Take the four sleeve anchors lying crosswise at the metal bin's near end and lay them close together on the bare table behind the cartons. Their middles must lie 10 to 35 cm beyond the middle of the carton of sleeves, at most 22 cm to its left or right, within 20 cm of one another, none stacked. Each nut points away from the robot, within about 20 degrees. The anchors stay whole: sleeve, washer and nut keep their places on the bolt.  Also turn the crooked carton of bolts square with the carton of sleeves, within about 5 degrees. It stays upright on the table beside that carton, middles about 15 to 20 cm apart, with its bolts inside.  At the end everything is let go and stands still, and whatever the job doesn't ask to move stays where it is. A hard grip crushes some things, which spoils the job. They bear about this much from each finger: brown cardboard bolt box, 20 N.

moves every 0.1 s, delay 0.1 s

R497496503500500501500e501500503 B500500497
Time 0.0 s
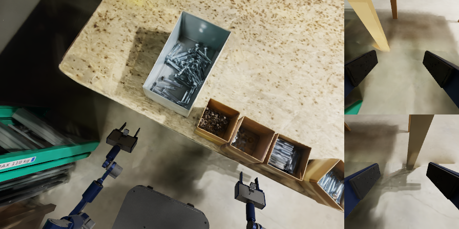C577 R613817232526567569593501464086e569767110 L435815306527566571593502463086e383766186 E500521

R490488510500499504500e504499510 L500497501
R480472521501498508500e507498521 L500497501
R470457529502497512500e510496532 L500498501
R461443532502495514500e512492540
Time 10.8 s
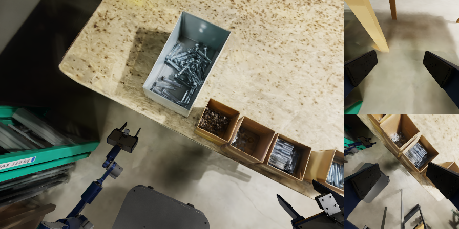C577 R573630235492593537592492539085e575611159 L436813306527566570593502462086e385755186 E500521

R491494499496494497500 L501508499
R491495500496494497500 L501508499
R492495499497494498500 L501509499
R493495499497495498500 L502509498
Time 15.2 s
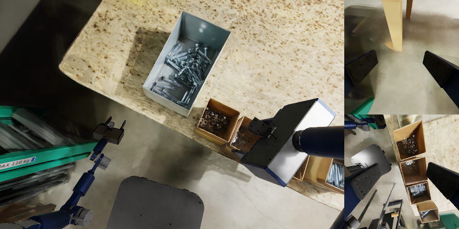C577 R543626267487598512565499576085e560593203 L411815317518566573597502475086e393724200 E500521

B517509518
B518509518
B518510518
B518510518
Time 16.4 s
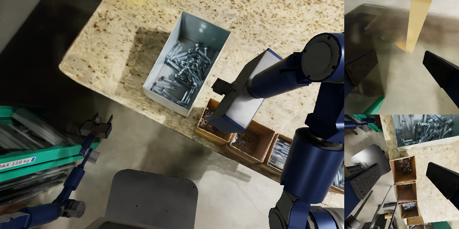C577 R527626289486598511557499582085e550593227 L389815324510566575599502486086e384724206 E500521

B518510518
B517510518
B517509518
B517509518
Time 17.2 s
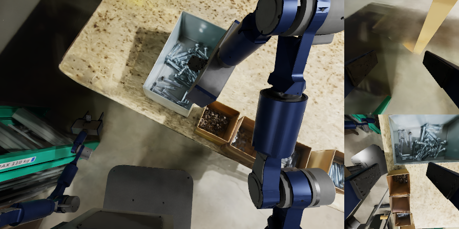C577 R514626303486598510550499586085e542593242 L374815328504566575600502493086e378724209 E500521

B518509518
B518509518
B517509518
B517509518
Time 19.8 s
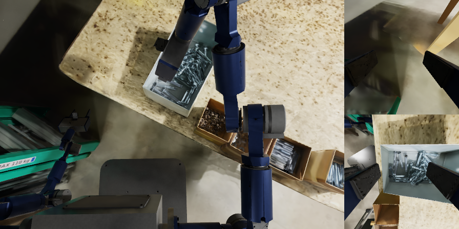C577 R495638322482598510541498591085e538614277 L353815331497566575600502503086e369724214 E500521

hold
hold
hold
R500502503e502500500
R502509511503501500500e510506503
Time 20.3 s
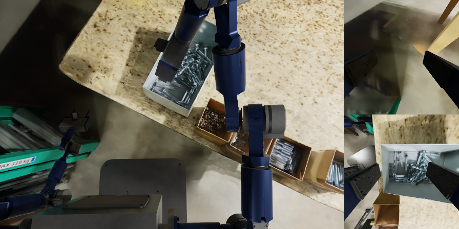C577 R495638322482598509541499591085e539615277 L353815331497566575600502503086e369724214 E500521

R503519517505501501500e520514506
R502530518505500502500e528519506
R501540513503498501500e531521505
R501546504499498501500e531521503
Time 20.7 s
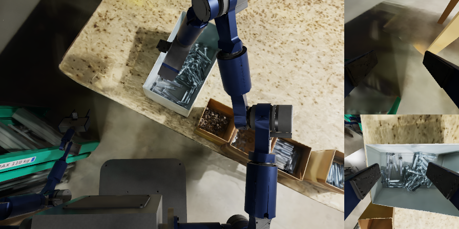C577 R495649328481597515541494591085e547621279 L353815331497566575600502503086e369724214 E500521

R500547495496498502500e529520501
R500541491496498502500e525516500
R500525492496499501500e515510499
R500509496e505503500
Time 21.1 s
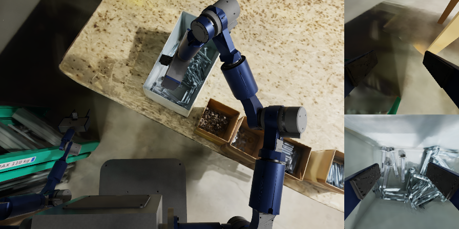C577 R495667326478597511538499592085e558628280 L353815331497566575600502503086e369724214 E500521

hold
hold
hold
hold
R501501501500500500460
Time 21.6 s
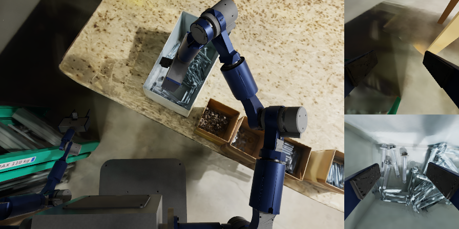C577 R495668326479597509538500592085e559629280 L353815331497566575600502503086e369724214 E500521

R503503502500501500460
R501504502500501500460
R499505501500500500463
R499506501500500500480
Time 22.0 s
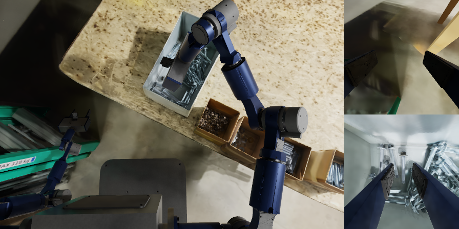C577 R496670326478597510539500592025e560630280 L353815331497566575600502503086e369724214 E500521

R499507501500500500494
R498508501
R498507501
R499507500
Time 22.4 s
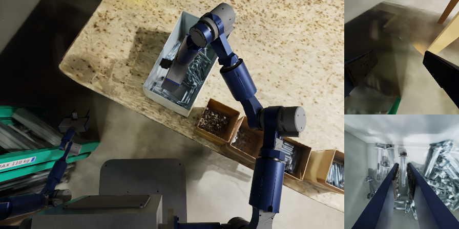C577 R495673327478597510539500592013e560632281 L353815331497566575600502503086e369724214 E500521

R499504500
R499503501
R499504501
R499505500
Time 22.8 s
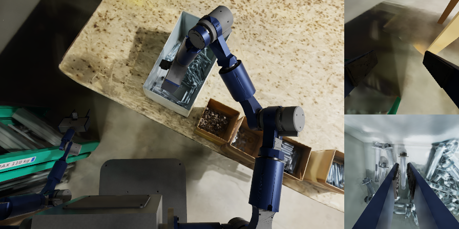C577 R495675327478597510539500592013e560633281 L353815331497566575600502503086e369724214 E500521

R499504500
R499503501
R499502501
R500502500
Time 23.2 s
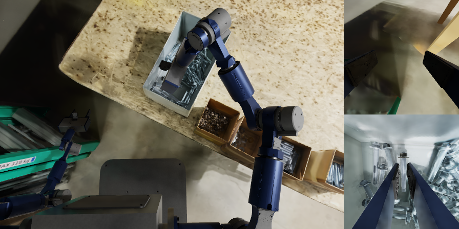C577 R494677327478597510539500592013e560634281 L353815331497566575600502503086e369724214 E500521

R500503500
R499504500
R499504500
R499504501
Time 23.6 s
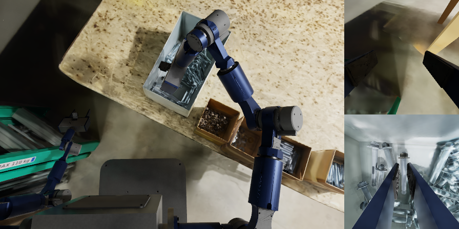C577 R494678327478597509539500592013e560635281 L353815331497566575600502503086e369724214 E500521

R499504501
R499504500
R499503500
hold
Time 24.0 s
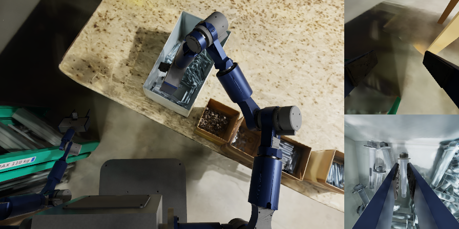C577 R493680327478597509539500592013e560636281 L353815331497566575600502503086e369724214 E500521

hold
hold
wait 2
R500500500500500500487
R500500500500500500487
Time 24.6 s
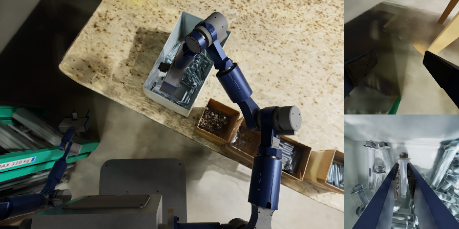C577 R493681328478597510539500592011e560636281 L353815331497566575600502503086e369724214 E500521

R500499500500500500492
R500499500500500500492
R500500500500500500492
R501494500
R503488499
R503486498
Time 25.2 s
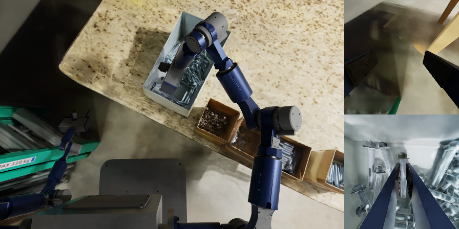C577 R494680328478597510539500592009e560636281 L353815331497566575600502503086e369724214 E500521

R502486499
R501492500
R500497500
hold
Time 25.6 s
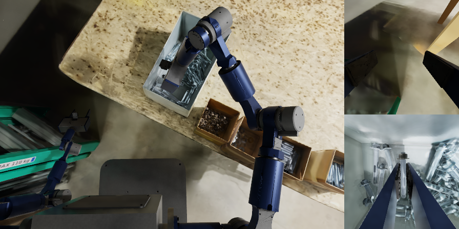C577 R495676328478597510540499592009e561633281 L353815331497566575600502503086e369724214 E500521

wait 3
R507487502502504500492e507491497
R523457508508513501492e520470489
R539426509513521503492e533450478
R547410503514525505492e537442467
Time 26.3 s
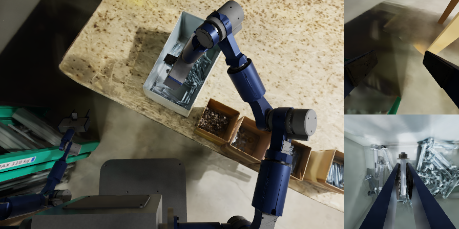C577 R501663329479596520551494586009e565625278 L353815331496566575600502503086e369724214 E500521

R543418495513523506492e533450464
R528446493509515504492e522469474
R511478496504506502492e508487489
R502496499
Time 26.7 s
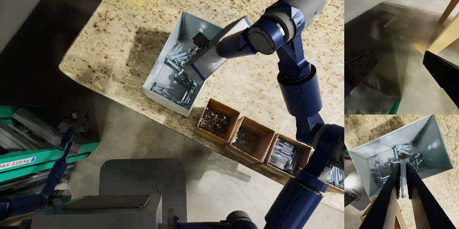C577 R516635328481590540574486566009e578608266 L353815331496566575600502503086e369724214 E500521

hold
hold
hold
R507502502499502500492e502499499
R524510505498510500492e512500493
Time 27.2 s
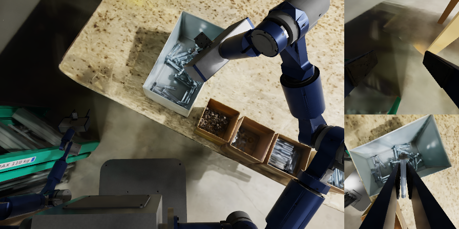C577 R517635328481590540574486565009e580608265 L353815331497566575600502503086e369724214 E500521

R546519507498519500492e524501486
R567528507497526501492e534503478
R583537502495532502492e540505471
R591544493494535503492e542507465
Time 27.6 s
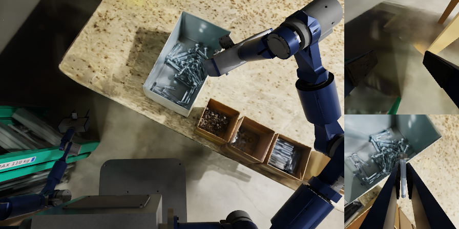C577 R539646331493591540592490539009e590609259 L353815331496566575600502503086e369724214 E500521

R593550483494536503492e542510461
R587553473493535504492e538512459
R577552467493532505492e533513460
R561547466494528505492e526512464
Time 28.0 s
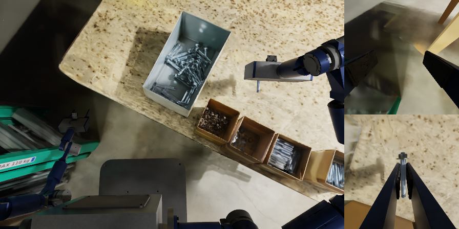C577 R577668324507595530599496487009e606614243 L353815331496566575600502503086e369724214 E500521

R543536470495521504492e518510472
R525522481497512502492e510506483
R509508493499504501492e504502493
hold
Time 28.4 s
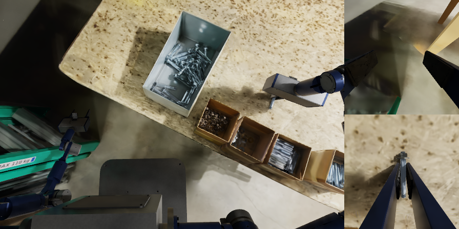C577 R594681313510597522592499461009e614617233 L353815331497566575600502503086e369724214 E500521

hold
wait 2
R500493500500500500514
R500487500500500500505
R500485500
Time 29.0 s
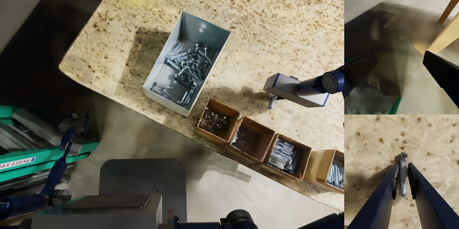C577 R594680314510597522592500461016e614617232 L353815331497566575600502503086e369724214 E500521

R499486500
R499493500
R500498500
hold
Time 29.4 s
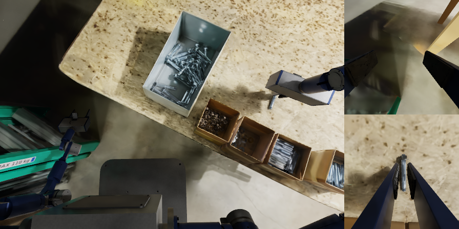C577 R594676314510597522592500461013e613616233 L353815331497566575600502503086e369724214 E500521

hold
R497497503500498499500e499498502
R490489510501493498500e494495509
R480480517501487497500e489492517
R469472523501481496500e482489525
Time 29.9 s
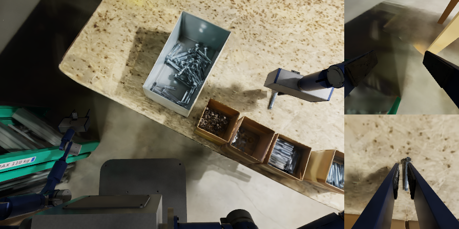C577 R591672316510597524595499468013e611614236 L353815331497566575600502503086e369724214 E500521

R457467527502476495500e476488530
R446465527502471495500e471487534
R437466524500469495500e465487536
R430467520500468495500e460488537
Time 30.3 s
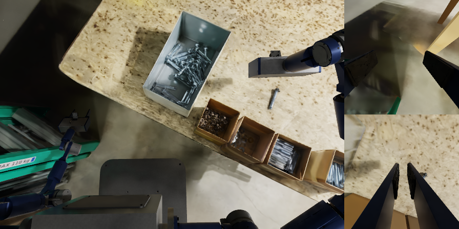C577 R571658327506595530599491507013e600610248 L353815331497566575600502503086e369724214 E500521

R426472514500467496500e458491534
R426477507499467497500e458493530
R429480502498469498500e458495526
R436485497498472499500e461497521
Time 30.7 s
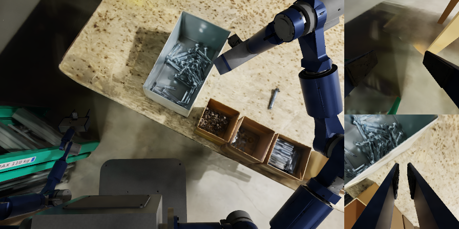C577 R540646332497595530583486554013e583606261 L353815331497566575600502503086e369724214 E500521

R447490494498477500500e469498515
R461494493498483500500e476499511
R477497495499490500500e486500506
R492499498500497500500e495500502
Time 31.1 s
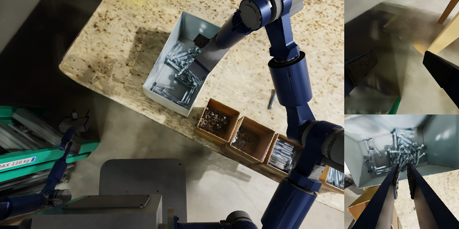C577 R519642329489596525562487577013e571605267 L353815331497566575600502503086e369724214 E500521

hold
hold
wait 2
R494509500497496499500e493504505
R479533499492487497500e480516516
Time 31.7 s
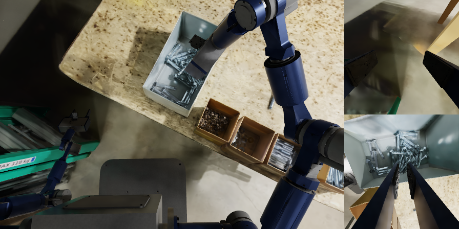C577 R518643329488596524560488579013e568607269 L353815331497566575600502503086e369724214 E500521

R463559494486479496500e466530525
R456571486482475497500e459539527
R458567480483476498500e461539522
R472543483489484499500e474526512
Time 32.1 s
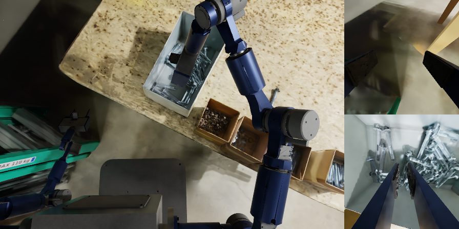C577 R503667325490599500532503595013e556618277 L353815331497566575600502503086e369724214 E500521

R489517492496494500500e490510504
R498503499
R500499501
R500499500
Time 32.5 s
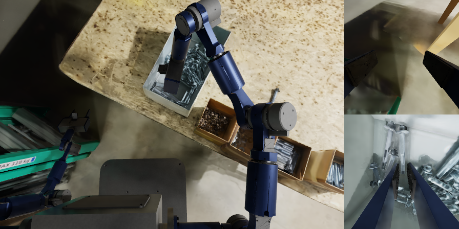C577 R497675321491599492522510597013e550624280 L353815331496566575600502503086e369724214 E500521

hold
hold
R501502499
R502504498
R502504498
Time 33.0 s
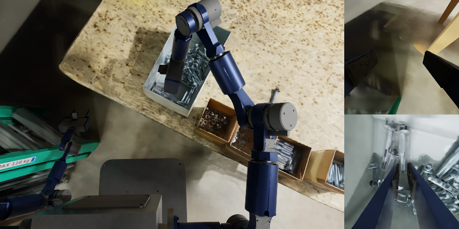C577 R498676321491599492521509597013e550624280 L353815331496566575600502503086e369724214 E500521

R502504499
R501504500
R500504500
R500504499
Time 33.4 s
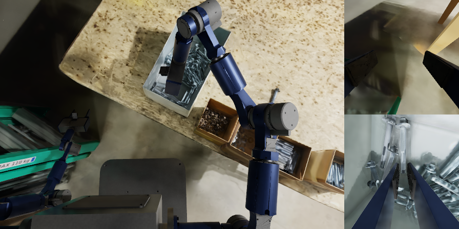C577 R498678320491599492521510597013e552625280 L353815331496566575600502503086e369724214 E500521

R500504499
R499504500
R499504500
R500504499
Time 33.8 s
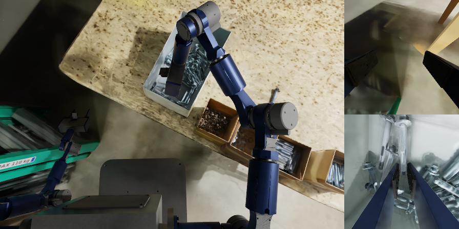C577 R498679320491599492521510597013e553627281 L353815331496566575600502503086e369724214 E500521

R500504499
R500504500
R500503500
hold
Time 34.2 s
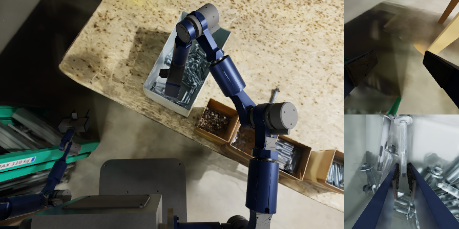C577 R498681320491599492521510597013e553628281 L353815331496566575600502503086e369724214 E500521

hold
hold
hold
R500501500500500500486
R500501500500500500486
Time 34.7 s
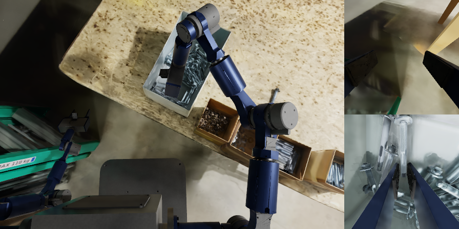C577 R498681320491599492521509597011e553628281 L353815331496566575600502503086e369724214 E500521

R500500499499500500491
R500500499499500500492
R500500500500500500492
R501494501
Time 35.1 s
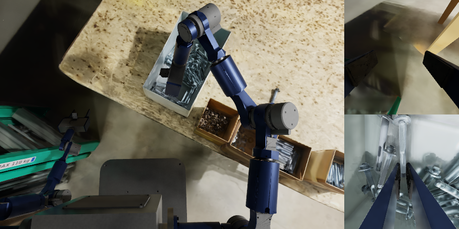C577 R498681321490599492522510597009e554628281 L353815331496566575600502503086e369724214 E500521

R502489501
R502487501
R501486501
R500492500
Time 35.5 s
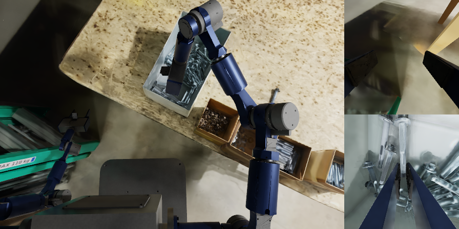C577 R499678321491599492522510597009e553626280 L353815331496566575600502503086e369724214 E500521

R500497500
hold
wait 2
R504494502502502500492e503496499
R513478509505509500492e512486494
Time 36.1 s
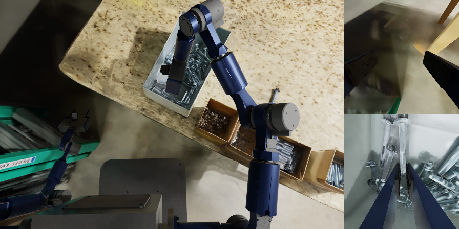C577 R499676321491599493522509597009e553623280 L353815331496566575600502503086e369724214 E500521

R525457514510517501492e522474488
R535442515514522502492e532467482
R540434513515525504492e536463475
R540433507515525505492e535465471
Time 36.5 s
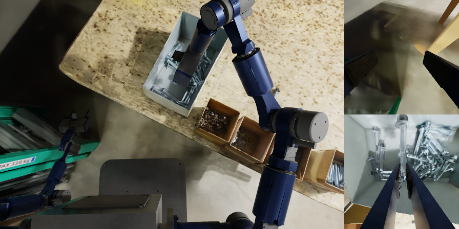C577 R510657326489599511547496588004e562614275 L352815331496566575600502503086e368724213 E500521

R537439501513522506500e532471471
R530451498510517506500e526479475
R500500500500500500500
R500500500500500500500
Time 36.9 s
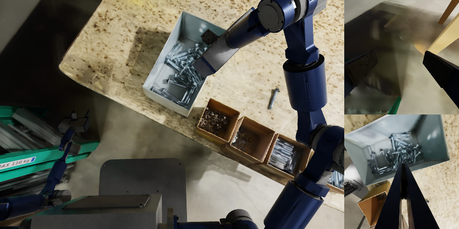C577 R523636327487595529570488571000e574603265 L353815331496566575600502503086e368724213 E500521

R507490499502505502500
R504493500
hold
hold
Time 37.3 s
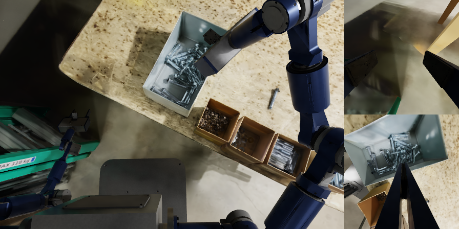C577 R524634328486594531572488569000e575603264 L353815331497566575600502503086e369724214 E500521

hold
R495503498499499500514
R490506496497499500514
R489507495496499500506
R489507496497499500500
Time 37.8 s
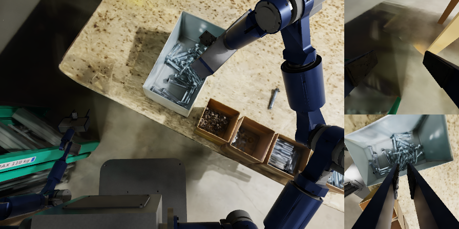C577 R521636327486595528571490570013e574603265 L353815331497566575600502503086e369724214 E500521

R489506496497499500500
R488506495497499500500
R488507495497499500500
R492505497
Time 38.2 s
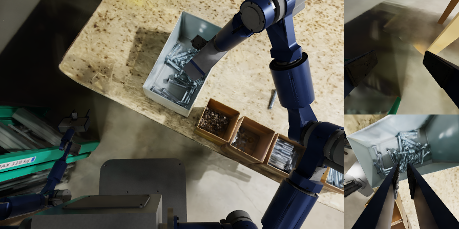C577 R516639325486596524570493571013e570604267 L353815331497566575600502503086e369724214 E500521

R493505497497499500500
R491508496496498500500
R490509496497499500500
R490509496497499500500
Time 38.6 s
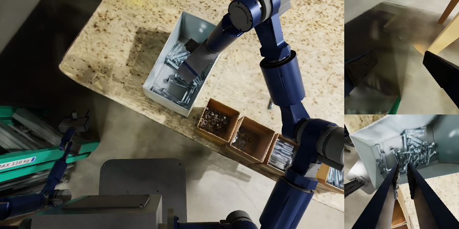C577 R513643323486597519569496572013e568605269 L353815331497566575600502503086e369724214 E500521

R490508496497499500500
R490508496497499500500
R491508497496499500500
R491510497496498500500
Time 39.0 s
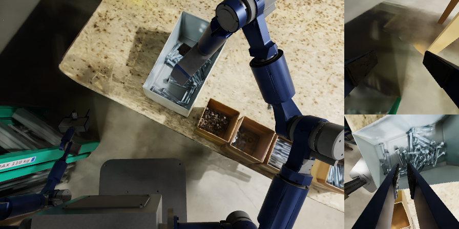C577 R509646321486598514568499574013e565607270 L353815331497566575600502503086e369724214 E500521

R492511496497498500500
R492510496497499500500
R492510497496499500500
R492511497496499500500
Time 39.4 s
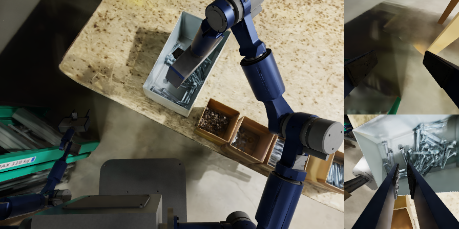C577 R505651320485599509566503575013e562609272 L353815331497566575600502503086e369724214 E500521

R492511497497499500500
R493509497497499500500
R494509497497499500500
R494511497497499500500
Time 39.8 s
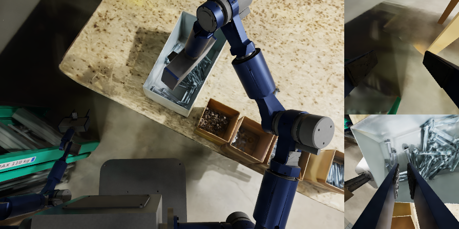C577 R502655319485599504565507576013e560611274 L353815331497566575600502503086e369724214 E500521

R495512498497499500500
R495512498497499500500
R494512498497499500500
R494512498497499500500
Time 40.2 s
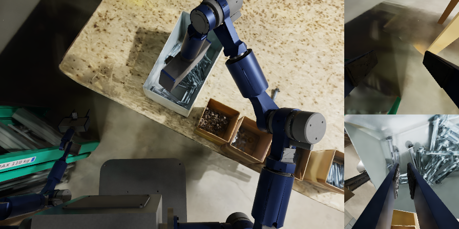C577 R500661317486599498564510576013e558614276 L353815331497566575600502503086e369724214 E500521

R495510497497499500500
R497506498
R499505499
R498507500
